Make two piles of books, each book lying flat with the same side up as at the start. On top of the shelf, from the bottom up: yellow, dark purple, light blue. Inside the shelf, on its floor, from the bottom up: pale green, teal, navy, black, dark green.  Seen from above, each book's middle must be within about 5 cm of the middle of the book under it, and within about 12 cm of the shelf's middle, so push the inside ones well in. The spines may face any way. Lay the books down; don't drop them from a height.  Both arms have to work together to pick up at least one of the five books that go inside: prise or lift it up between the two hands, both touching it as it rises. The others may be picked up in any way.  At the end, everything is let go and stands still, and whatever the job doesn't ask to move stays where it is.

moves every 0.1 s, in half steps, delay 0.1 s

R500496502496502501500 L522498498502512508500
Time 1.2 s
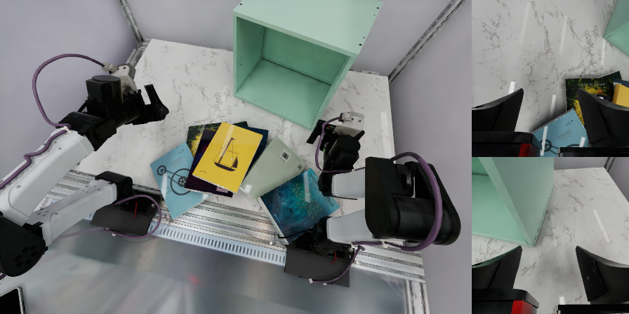C566 R580659351526520594596503473088 L435645359520558579596474495088

R501492504494502501500 L544498497503524516500
R498476502490504500500 L582494491508546531500
R497452507490506500500 L608486490515562542500
R496428501494506499500 L621472492526568548494
R493420487494508501500 L623462493537570550494
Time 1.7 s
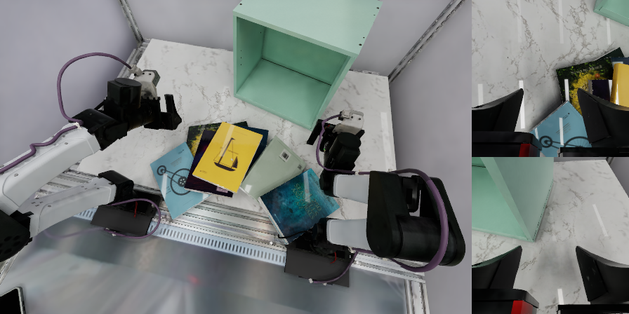C566 R579657350526526593596501473088 L448649355531563571595487471087

R491426457492508502500 L623460491545568548490
R487428437492508502500 L626458486550566547494
R487428425492506502495 L631456479556566542491
R487430419494506501495 L635456470561564539495
R489436415492506502494 L634454456566562533491
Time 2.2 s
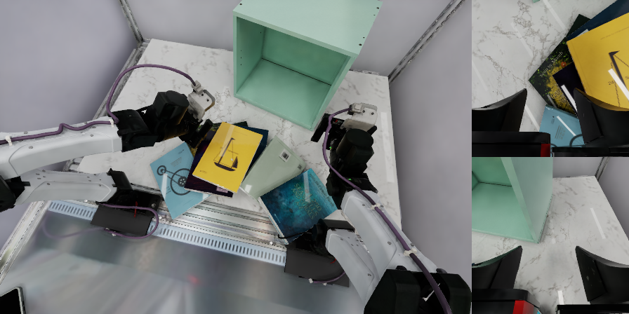C566 R577640342527523593596501472085 L473650346545564562566523428074

R488442411488506500500 L636450446569560529495
R488438402490504502500 L627444441567554519492
R489432396492502502500 L617440441566546511500
R492436393494502501500 L596446441558536506494
R492444393496500501500 L584448442554530503500
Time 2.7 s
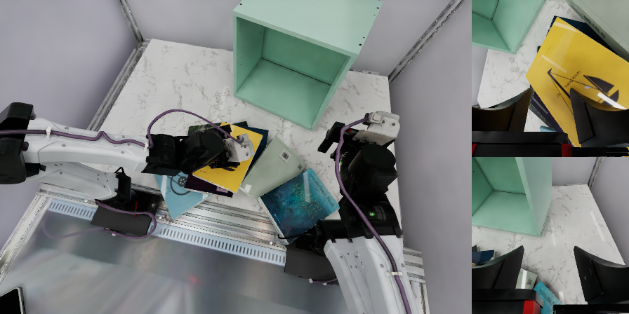C566 R573624325526519595596503473081 L495649330559554559523560423063

R496462413494500501500 L570452445547524499500
R502476430494500501500 L561454449540520498500
R506488458494504501500 L555456448538518494495
R505494476 L550458447536516495500
R503490487 L546462444533516493495
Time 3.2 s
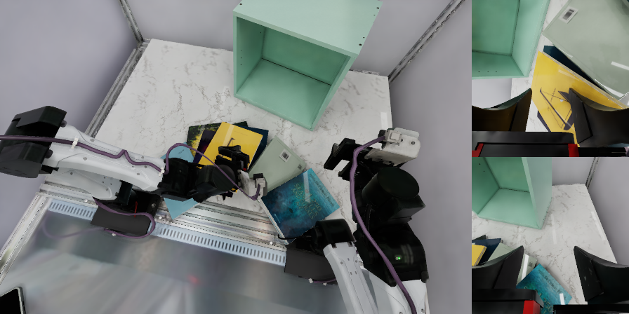C566 R572618312524521595597502475081 L506648317568544558503578438058

R506482491 L542464444533514493500
R507478493505504503500 L539466439535512493495
R505476493507502503500 L535472434538512494500
R503476495507502503500 L529482425542512495500
R500484498 L526486419544512495500
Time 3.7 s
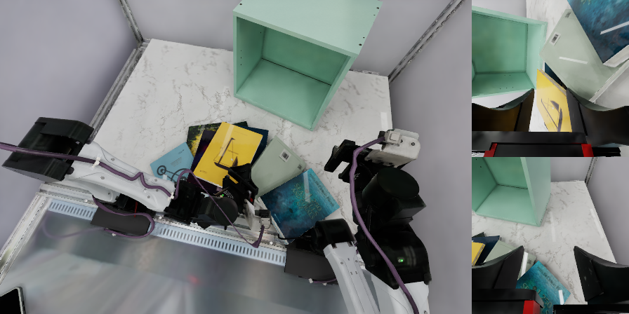C566 R572618311525522594597502474081 L513648304575535556491589456051

R498492500 L527512401551514498500
L528542380554520505500
L534556385548520504500
L540552396536520499500
L544518424518514486500
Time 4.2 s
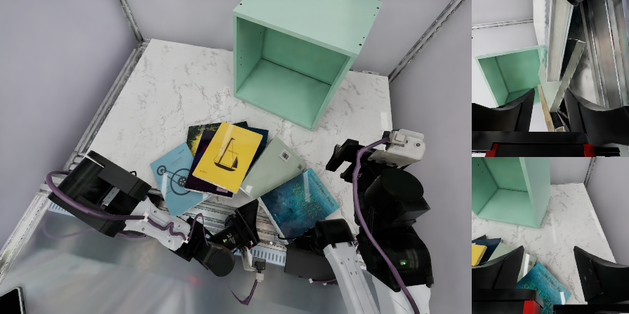C566 R572616311525520595596503474081 L517662282582527550474596490051

L542498444507510482500
L528478468500504482500
L521472481497500484500
L514472487495500487500
L510478490496498489500
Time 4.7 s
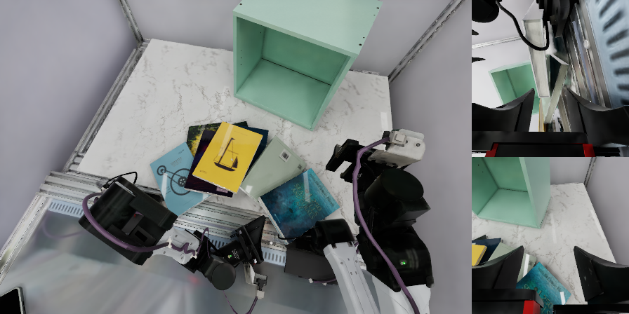C566 R572616311525520595596503474081 L521667275586522546475597499051

L508480490496498491500
L508480490496498491500
L507484493496498493500
L504488497499498494500
L500494500
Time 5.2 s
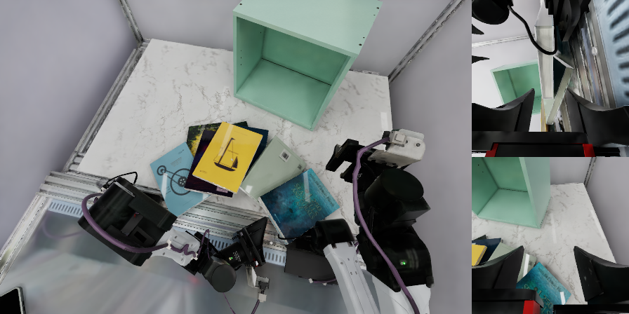C566 R572616311525520595596503474081 L522665273587520546479598497051

hold
hold
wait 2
L512496510496502503500
L523492522493502504500
L532492528491504504500
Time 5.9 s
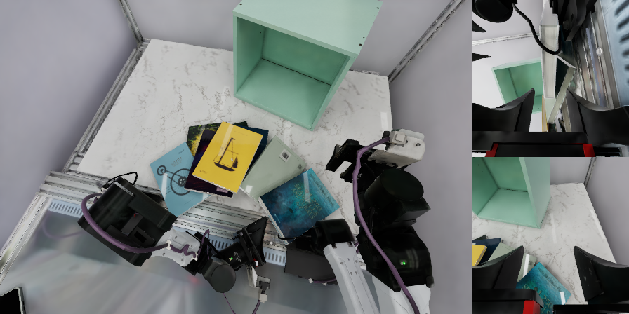C566 R572616311525520595596503473081 L523664273586519547480598497051

L539494531491504504500
L541494528492504502500
L543494520492504502500
L542498516494504501500
L540506518496504503500
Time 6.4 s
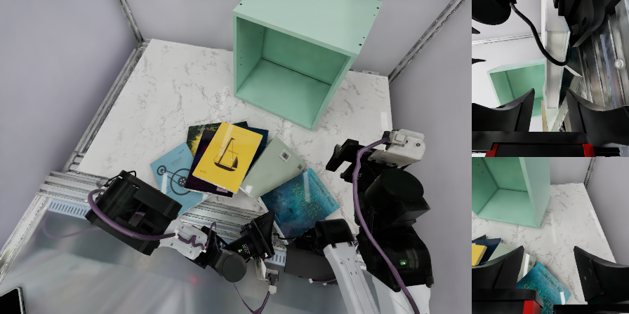C566 R572616311525520595596503473081 L529663278586521546480598494051

L539516523499504504500
L538522525501504506500
L533518522501504506500
L528514515501504504500
L518508509499506504500
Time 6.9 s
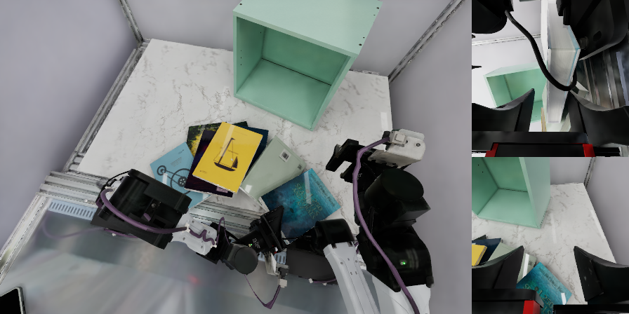C566 R572616311525520595596503473081 L535664281586521546480598493051

L513508505498506502500
L507508507499504504460
L506506507501502504460
L506506509500502502460
L506502509498502500476
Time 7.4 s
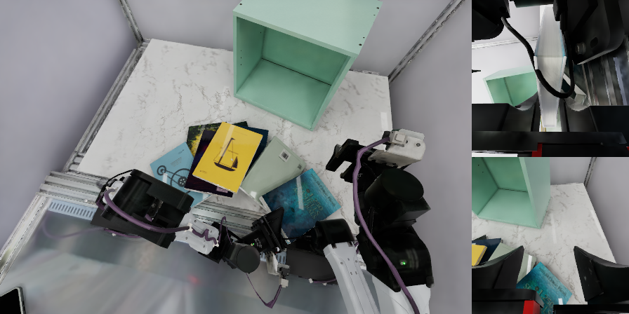C566 R572616311525520595596503473081 L536665281587522545479597493025

L506502509498502500475
L504502507500500500475
L503500505499500504490
L501498504495498507490
L501476504498498509490
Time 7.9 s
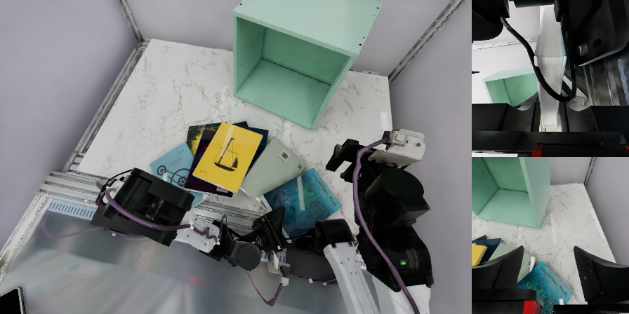C566 R572616311525520595596503473081 L537665282587522544479597493025

L498454502498498509490
L495432503499500506490
L493416504
L494426501
L496434501497496495490
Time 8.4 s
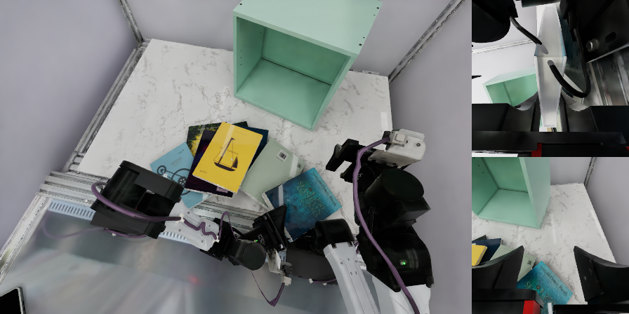C566 R572616311525520595596503473081 L537662282586529543471596493025

L500442500496496489490
L500444500495496487490
L502446500495496487490
L502446500495496487490
L502448500495496487490
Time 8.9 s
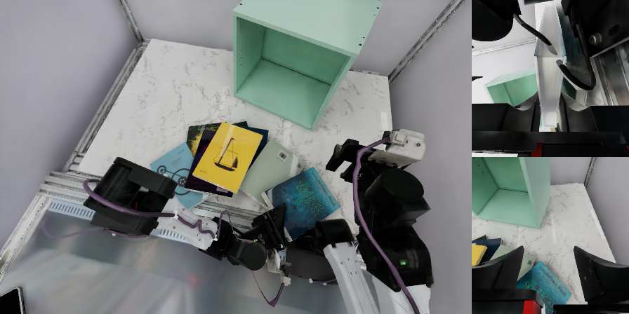C566 R572616311525520595596503473081 L537661282585531543469595494025

L504452499495496485490
L506456499494496483490
L506464499495496485490
L506474499497496486490
L506480499498496488490
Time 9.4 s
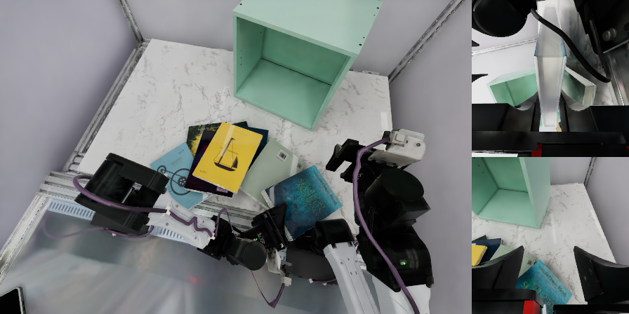C566 R572616311525520595596503473081 L536657282585530543470595493025

L504484499498496490490
L504488497499498494490
L502496498
hold
L500506498
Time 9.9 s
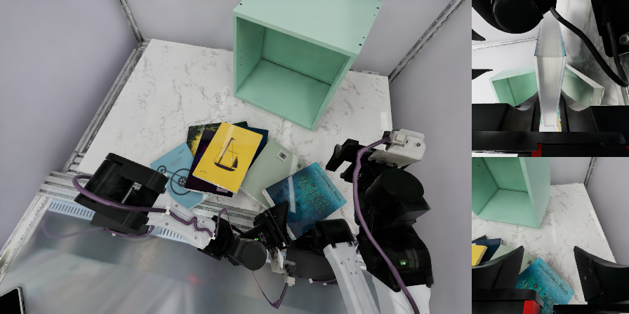C566 R572616311525520595596503473081 L537654283586526544475596491025

L500506498
L500506500
L500506500
L500506500
L500506498
L500506498
L500506498
L494486511506500501490
L489466527514498499490
L479452549516494501490
L472442571518490500490
L466438591518486500490
L471456577515486503490
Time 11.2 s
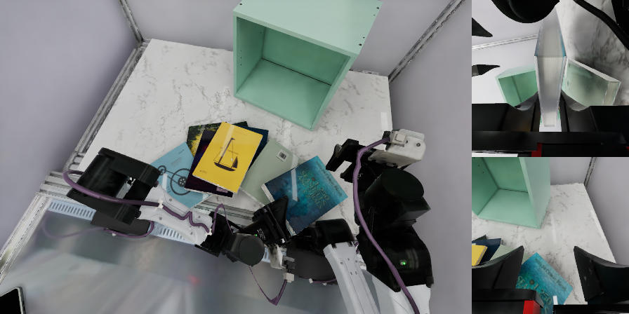C566 R572616311525520595596503473081 L536648287585523547476597496025

R495504503496498503500 L465472577513486505490
R489508506493496506500 L460482574510486510490
R484510509489494508500 L453486581507486513490
R485510507489494508500 L461492569507488513490
R477516509486490511500 L455492568503486514490
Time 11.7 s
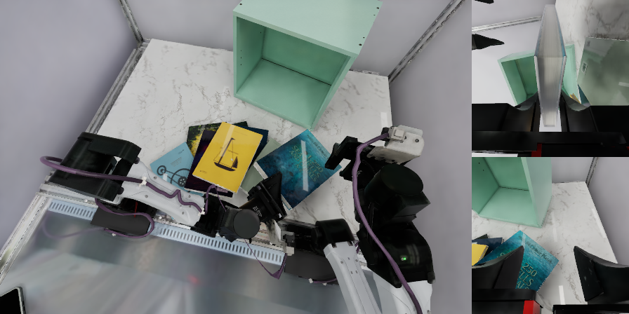C566 R571616312524523594597504475081 L531639301580520556478597496025

R469524510480488514500 L448498564501486514490
R464530514475486517500 L439506570500484518490
R469530510477488515500 L447512560499486516490
R469530508477488517500 L441512561497484517490
R467528507475488519500 L434516558495482515490
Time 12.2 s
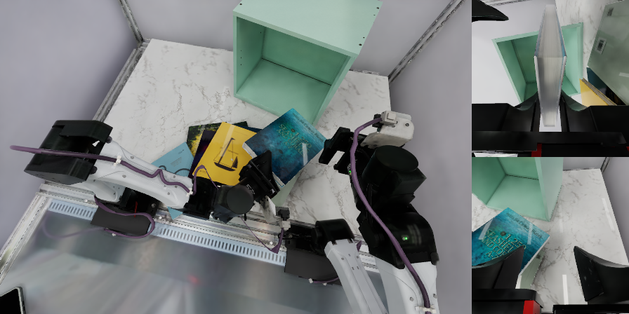C566 R567619316516534593598508481081 L524632313574521564478597493025

R461526508474488522500 L423518563493480518490
R469524506477490517500 L434520554495484515490
R466530505477490517500 L430522555497480515490
R466528503477490519500 L423528555497478517490
R460526504476488521500 L414532558498474519490
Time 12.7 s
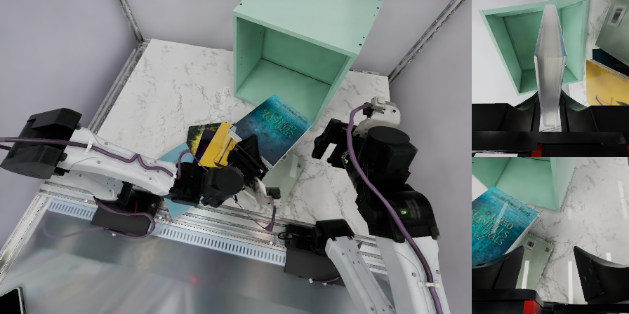C566 R561622319506547588598514485081 L514628322568524570479597488025

R468520503479490517500 L425532550498478519490
R465524501477490519500 L419530555500472518490
R465522501477490519500 L418532556500470518490
R462520504474488522500 L409536562500466518490
R469518500479492519500 L419536551500470520490
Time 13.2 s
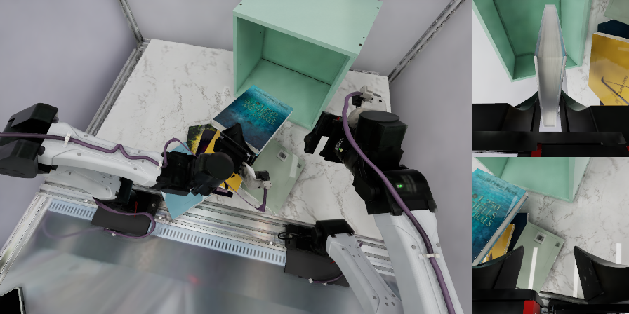C566 R556626323495558581597522490081 L503627331558526577479596483025

R467520499477490519500 L415534552502468520490
R462522495476490521500 L413532555502466520490
R459520498474488522500 L406534560502462520490
R456520503470488524500 L398532568504456522490
R454528503466488525500 L394528569504452522490
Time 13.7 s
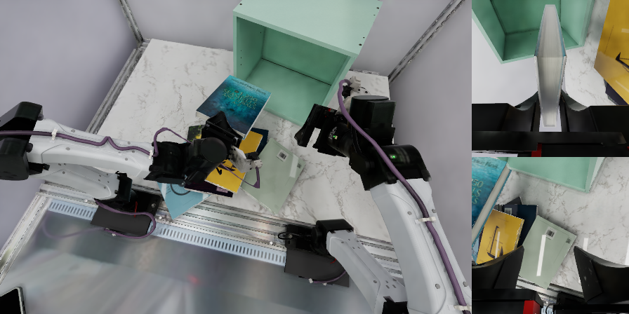C566 R550629326484567572595531492081 L491627341544527586482596479025

R455524499468488525500 L402528561504456522490
R454522497469488527500 L402524561502456520490
R452516496469488527500 L402520561502456520490
R454514495471490526500 L409520555500458518490
R454518495469490527500 L410512559500456518490
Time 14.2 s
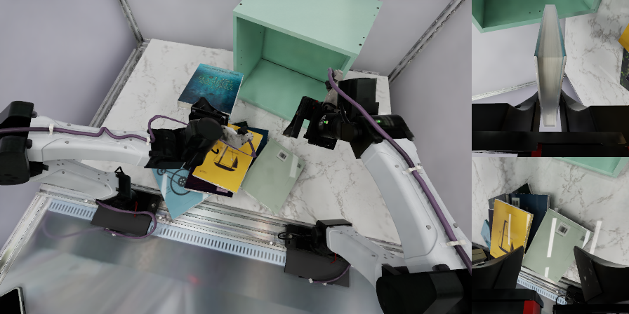C566 R543634331470577557591541492081 L477627354522527594486596476025

R453518491469488527500 L414506560499458515490
R453516491469488527500 L418498566500458512490
R453516491469488527500 L423492571500460510490
R453514489469488527500 L427494572498464509490
R452512487467488527500 L433496573496466509490
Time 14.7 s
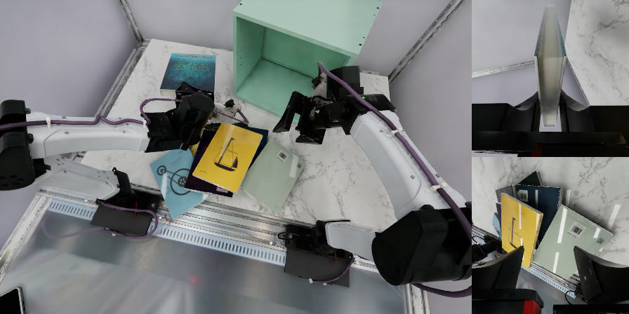C566 R536639335457580542585551490081 L463624366500526597494597475025

R462506483474492522500 L454506554492476512490
R461506481474492522500 L463510557490486510490
R461506479472492522500 L465512560487492509490
R458508484468490525500 L462512573487494507490
R464508483472490522500 L470514561487496509490
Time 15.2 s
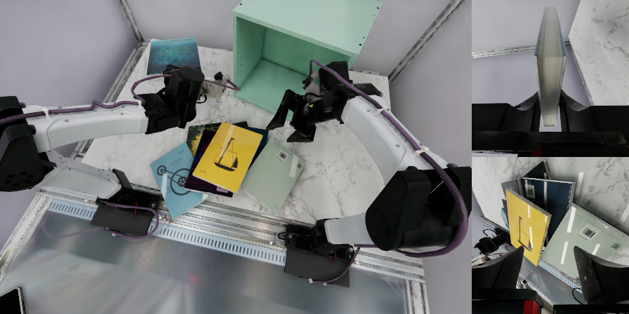C566 R531642337447579530580559487081 L453619378487524596504597476025

R463508477470490523500 L479516557486504509490
R462504475472490522500 L492520551485510507490
R463500477472490522500 L494518552487512507490
R464502475472492522500 L492518549487510507490
R469498470475492517500 L495522538487510509490
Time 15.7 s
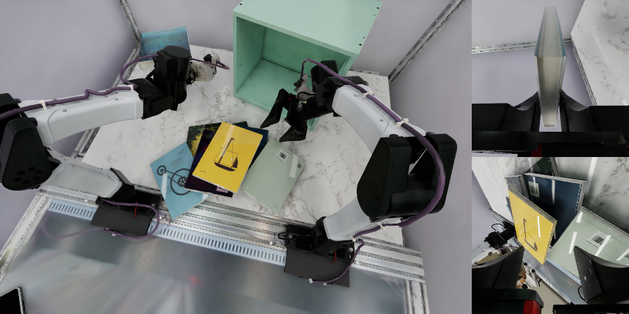C566 R526646340438576519574564482081 L446616387485527595508596474025

R469496468475492517500 L503522532489512506490
R469496470477492517500 L506520529489512506490
R469498470475492519500 L506520527489512506490
R469502468473492518500 L506518527491510506490
R473496469477492517500 L505518524491508508490
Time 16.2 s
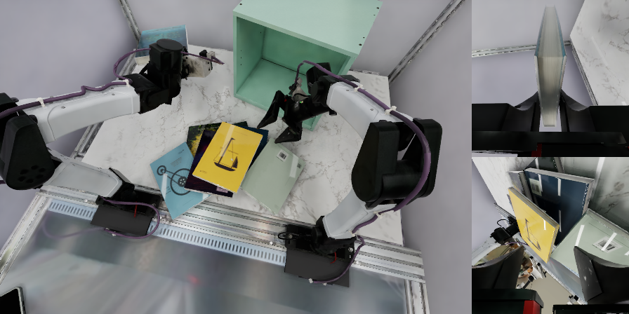C566 R524649340433573511570568478081 L444617391488529595508596472025

R473494469477492515500 L508520519491508508490
R473494467479492517500 L509518516493506507490
R477490466480492514500 L509518516493506507490
R481490465484494511500 L509518514493504507490
R483484467486494509500 L507518515493504507490
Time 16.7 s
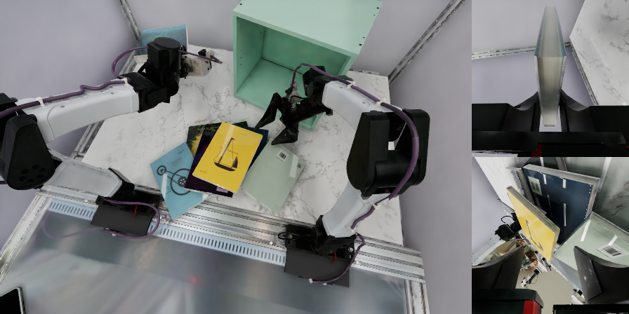C566 R522651341429570505567570474081 L444617392489529595507596471025

R483482469487494509500 L507518513493504506490
R483484469489494506500 L504512507495504503490
R485484468489494506500 L501504504
R488488470489494506500
R493490477493496504500 L500496500
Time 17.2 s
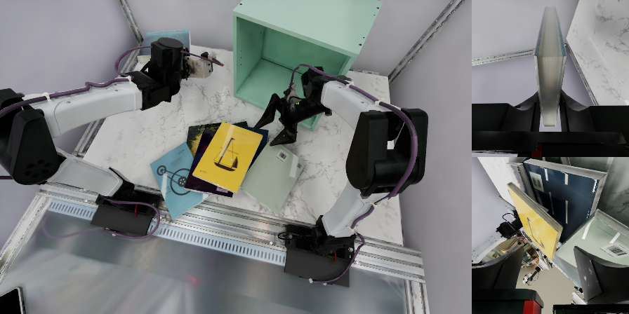C566 R520651339427569503566570473081 L445620394491533594504595468025

R497492486
R498496492
R499496496
hold
hold
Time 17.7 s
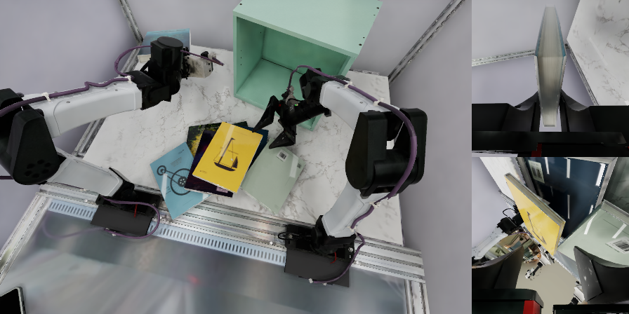C566 R519650337426568499565570471081 L445619394491532594504595468025

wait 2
R486504501504506499500
R471514500505510497500
R463524499504510497500
R464534505502510498500
R471540516501510496500
R477546517501510496500
